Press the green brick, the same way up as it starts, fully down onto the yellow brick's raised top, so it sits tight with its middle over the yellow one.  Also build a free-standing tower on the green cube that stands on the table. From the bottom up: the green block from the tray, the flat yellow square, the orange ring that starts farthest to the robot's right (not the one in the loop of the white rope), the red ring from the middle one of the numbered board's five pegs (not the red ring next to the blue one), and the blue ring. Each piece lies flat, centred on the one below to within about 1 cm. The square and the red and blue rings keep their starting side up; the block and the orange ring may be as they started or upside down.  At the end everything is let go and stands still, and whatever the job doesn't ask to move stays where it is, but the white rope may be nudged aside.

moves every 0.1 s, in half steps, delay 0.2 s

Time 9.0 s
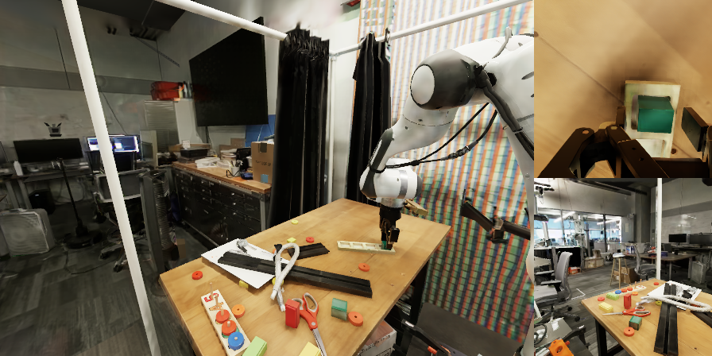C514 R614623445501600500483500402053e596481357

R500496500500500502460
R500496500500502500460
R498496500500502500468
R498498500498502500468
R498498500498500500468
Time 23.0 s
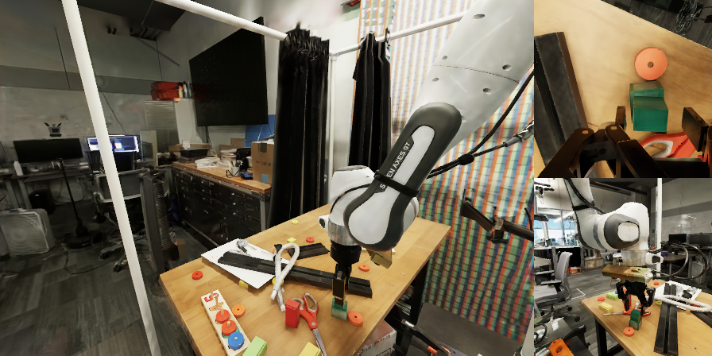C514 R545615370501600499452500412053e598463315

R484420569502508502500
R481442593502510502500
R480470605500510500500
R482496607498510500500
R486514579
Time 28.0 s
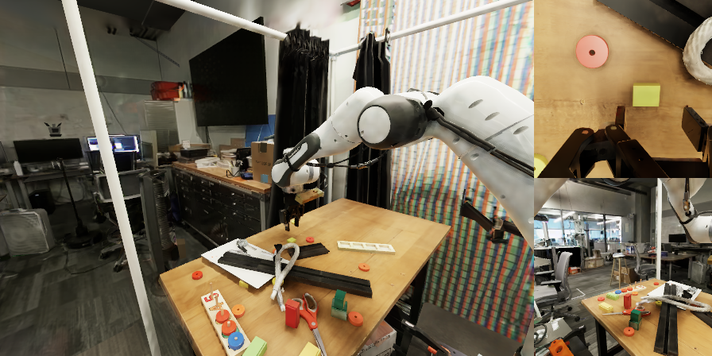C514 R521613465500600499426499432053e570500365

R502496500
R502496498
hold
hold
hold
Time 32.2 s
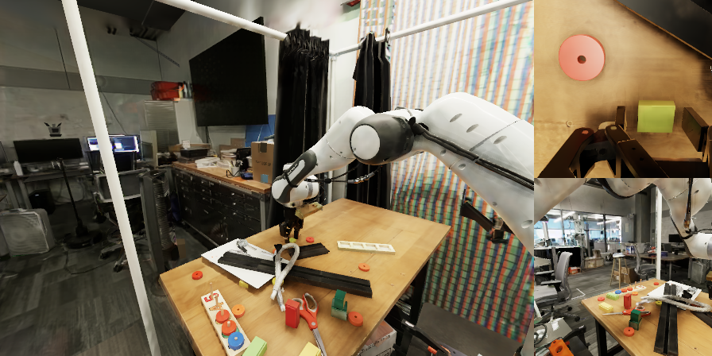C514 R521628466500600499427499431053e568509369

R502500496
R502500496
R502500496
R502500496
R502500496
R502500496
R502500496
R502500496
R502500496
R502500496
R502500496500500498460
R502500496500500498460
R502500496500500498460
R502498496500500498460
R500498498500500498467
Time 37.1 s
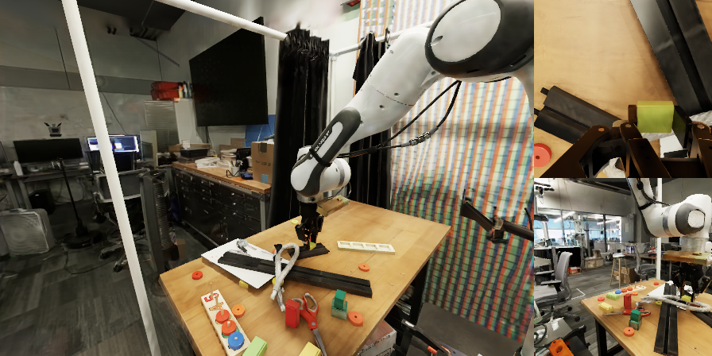C514 R534607417503600496428499431033e583472338

R514482419508500506490
R508482436508500504490
R508480432508500504490
R508480428508502506490
R510480418508502506490
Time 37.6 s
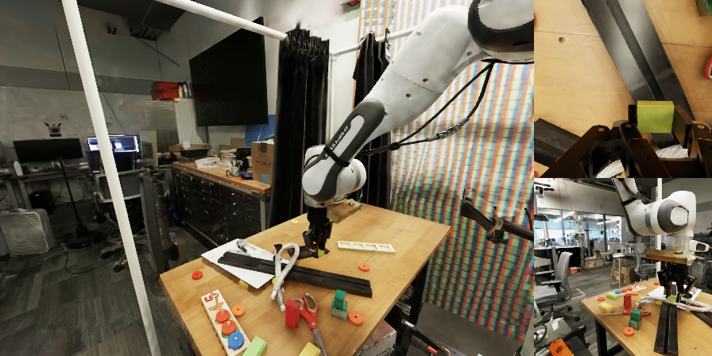C514 R537606405503600496428499431033e589467330

R507482438508502506490
R508482434508500506490
R510484430508500506490
R510486426508500506490
R507486440508500506490
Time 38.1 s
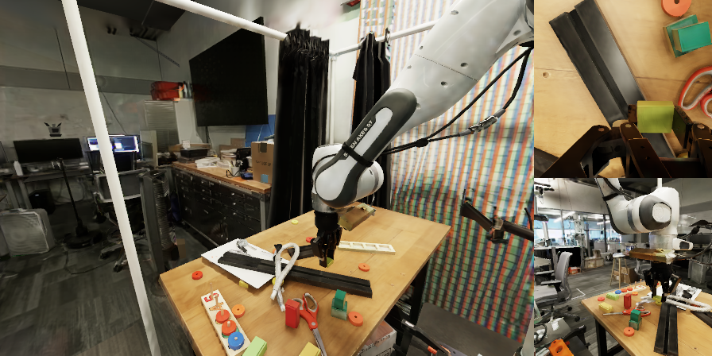C514 R540604391503600496428499431033e596464321

R505492448508502506490
R502498458508502506490
R500502466508502504490
R498504472508500504490
R493502480508500504490
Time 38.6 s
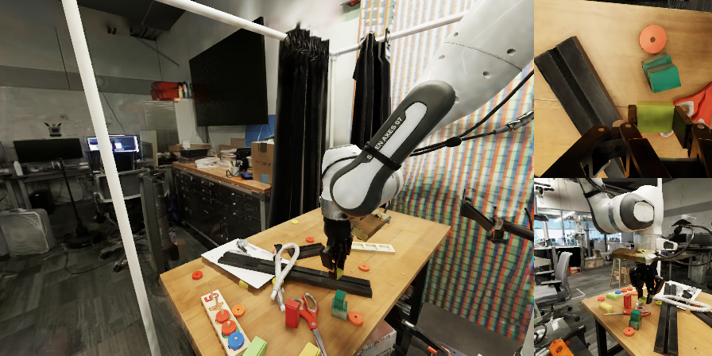C514 R544604377502600496428499431033e602462313

R493502488508502506490
R490500491508502506490
R490500493508502506490
R490498491508500506490
R488498491508500506490
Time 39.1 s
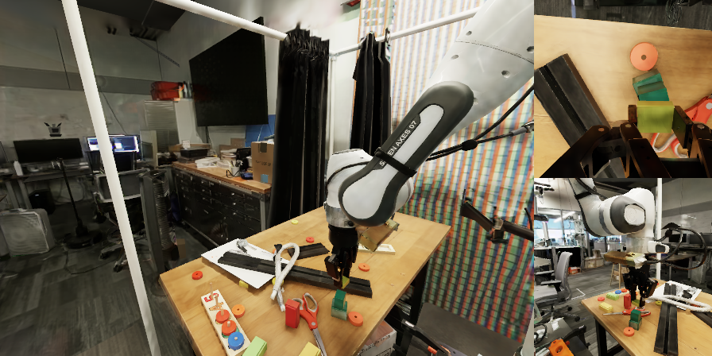C514 R545606373503600497428499431033e604462310

R488496497508502506490
R486494503506502506490
R485494509506502504490
R485494511506502504490
R485494511506502504490
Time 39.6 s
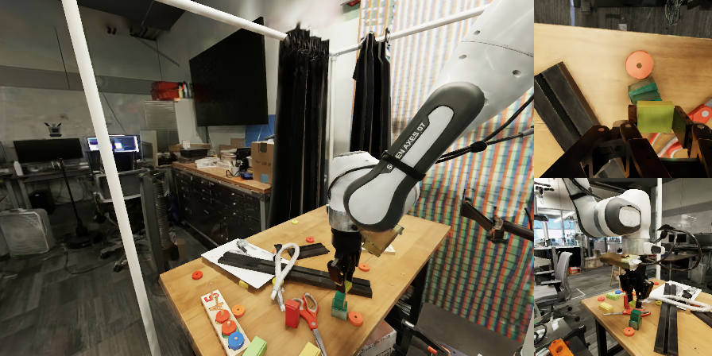C514 R546607370502600497428500431033e605462309

R485494511506500504490
R487494509506500504490
R492496508
R498498506
R502498504
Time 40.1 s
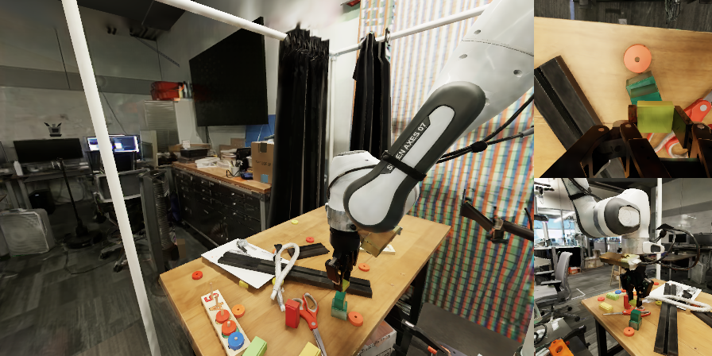C514 R544606371501600499428500431033e604462309

R504500504
hold
hold
hold
hold
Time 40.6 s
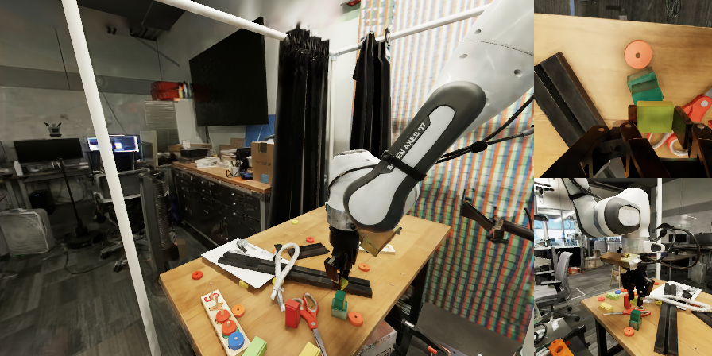C514 R544606371500600500427500431033e604462309

hold
R502510498
R502518498
R502524496
R500522498
R498524500
R498526502
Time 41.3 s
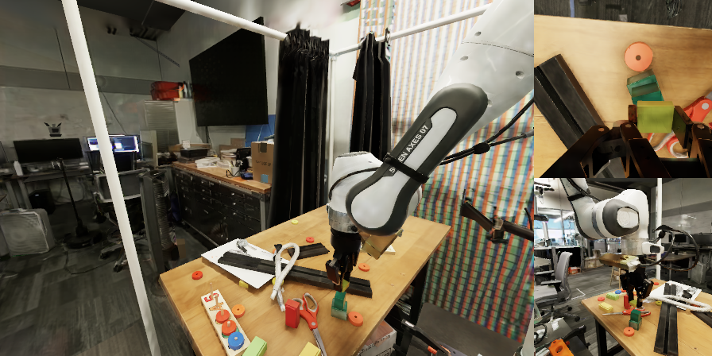C514 R544607371500600500428500431033e604462309

R498526504
R498526504
R498524504
R498522504
R498518504
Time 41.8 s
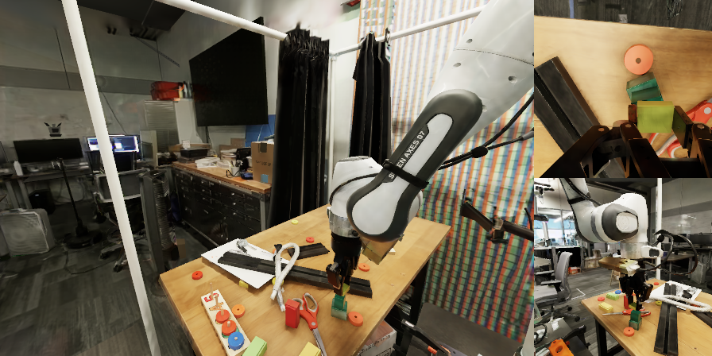C514 R544610370499600501428500431033e603462311

R498516504
R498514504
R498512504
R498510504
R498510504
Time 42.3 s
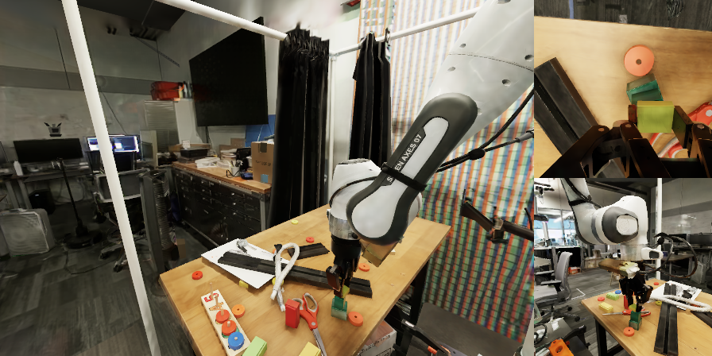C514 R545611370500600500428500431033e601462312

R498510504
R496506506
R496504506
R496500506
R496498506
R498498504
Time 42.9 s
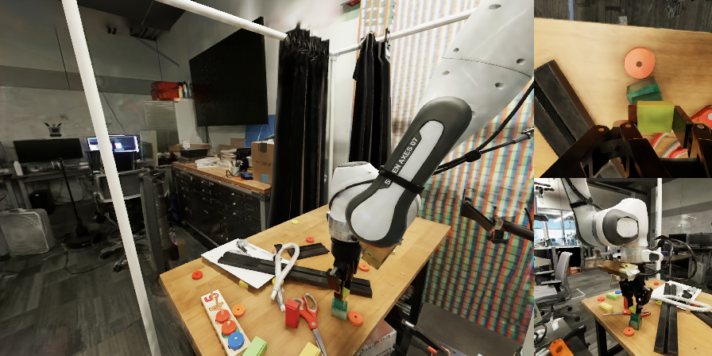C514 R545613370500600500428500431033e600463313

hold
hold
hold
hold
R502498498498500500524
R502498498498500500524
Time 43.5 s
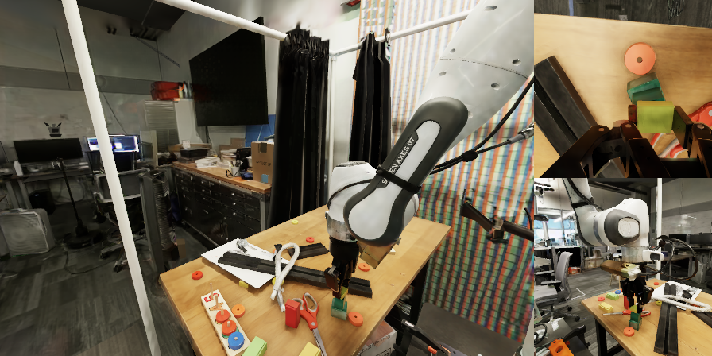C514 R544612371500600500428500431033e599463314

R502498498498500500524
R502498498498500500518
R502498498498500500509
hold
hold
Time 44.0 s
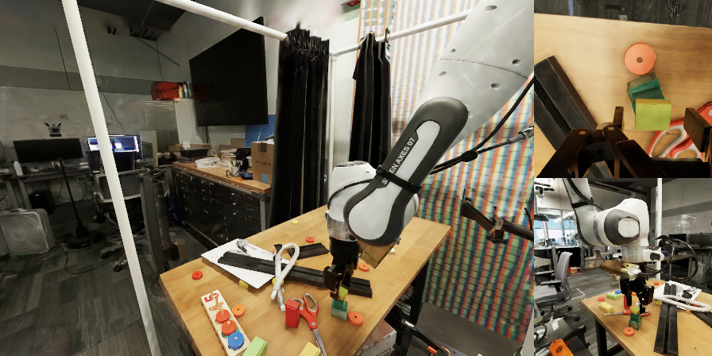C514 R544612371500600500428500431057e599463314

hold
hold
hold
hold
hold
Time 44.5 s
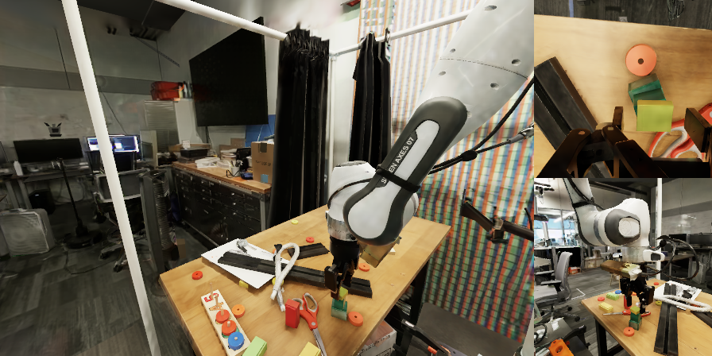C514 R544612371500600499428500431057e600463314

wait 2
R498492498
R498484498
R498466498
R498452498
R515444519
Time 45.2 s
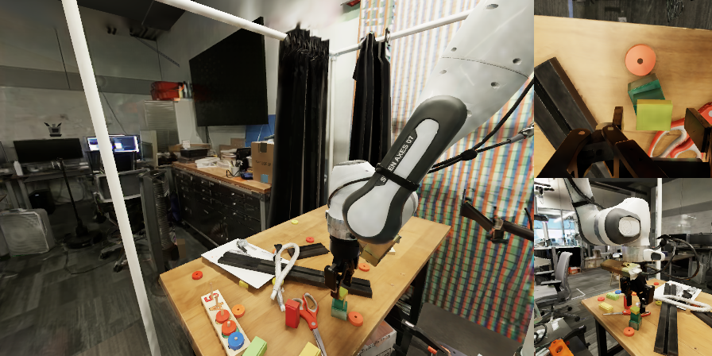C514 R544612371500600499428499431057e600463313

R532440538
R542450546
R553470561
R560490567
R562504572
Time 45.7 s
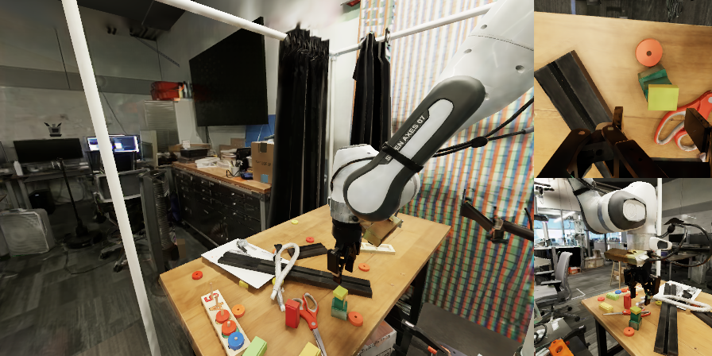C514 R547603376499600498428498431057e607462308

R566512576
R566518582502498494500
R562524582502498494500
R561526585502498494500
R563528588502498494500
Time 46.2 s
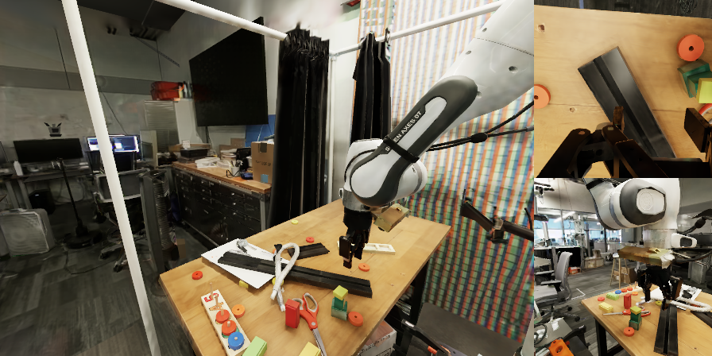C514 R558601387497600498427497432057e608462310

R561528587504498494500
R561532589504498494500
R559534589504498496500
R553534585
R538532568
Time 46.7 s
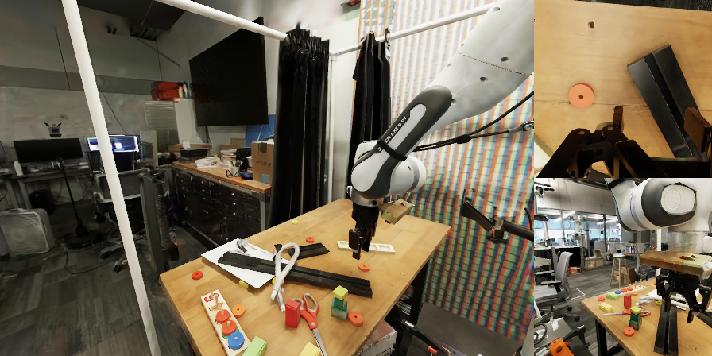C514 R570603400499600498427498432057e605463317

R531534558
R523534551
R521534547
R520532543
R520530539
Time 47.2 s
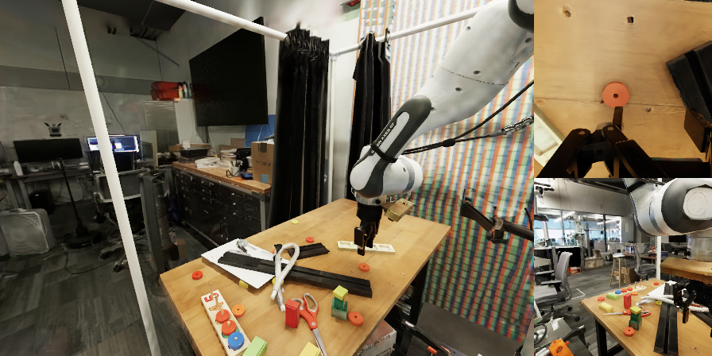C514 R577607410499600498428498431057e602464325

R516528537
R514526533
R514524533
R514524531
R514522531
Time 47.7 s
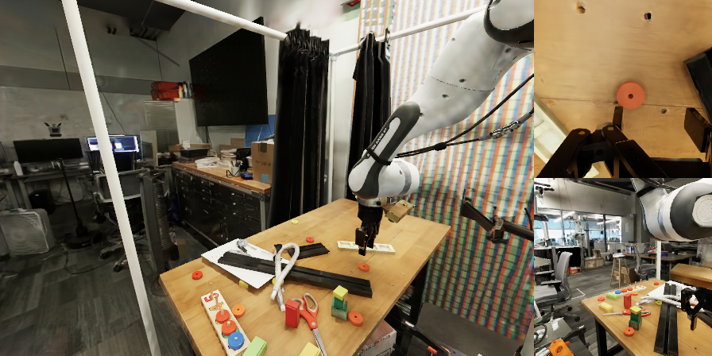C514 R579610413499600497428497431057e600466329

R511518525
R507516522
R505514518
R505514516
R505514516
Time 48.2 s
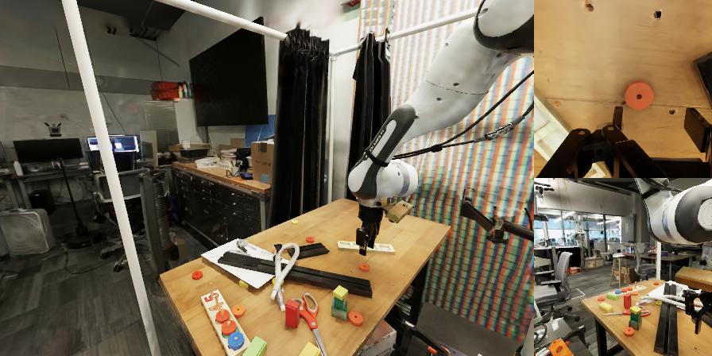C514 R581611415499600497428498431057e599466331

R505514516
R503512512
R502510508
R500504504
hold
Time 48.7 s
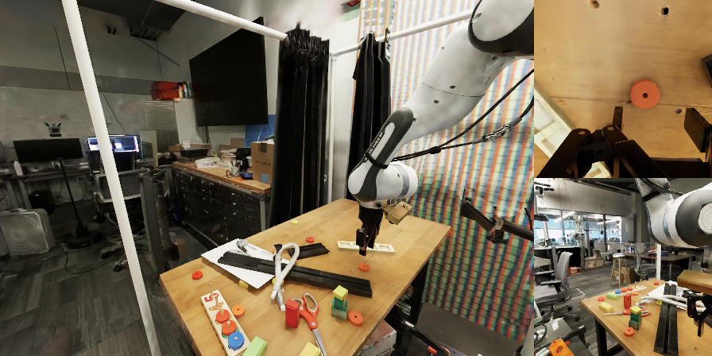C514 R582612417500600499428499431057e598467333

R496498500
R496496500
R496498498
hold
hold
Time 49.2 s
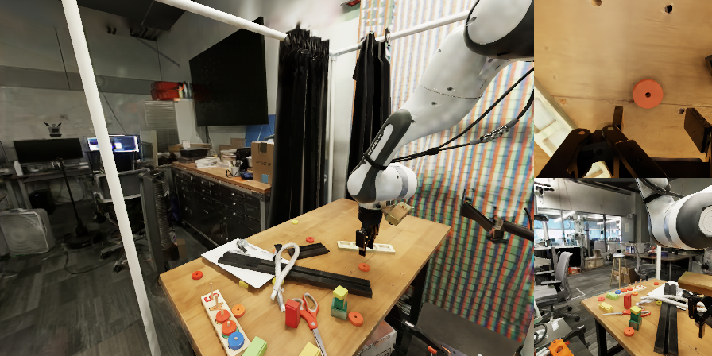C514 R581613418500600500428500431057e597467334

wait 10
R500522496
R500542496
R500548496
R504556500
R504556502
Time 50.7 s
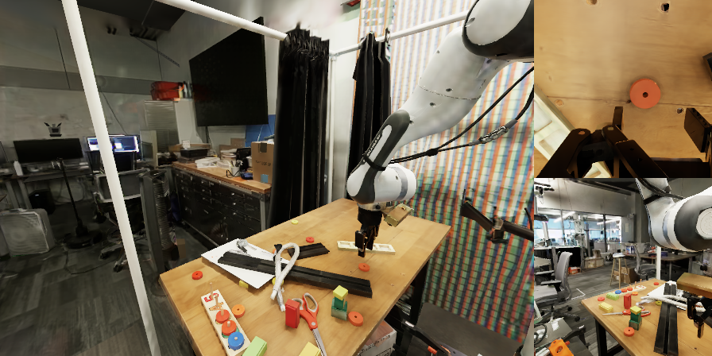C514 R581615417499600499427499432057e596468335

R506552504
R506546506
R504536506
R504530508
R501528510
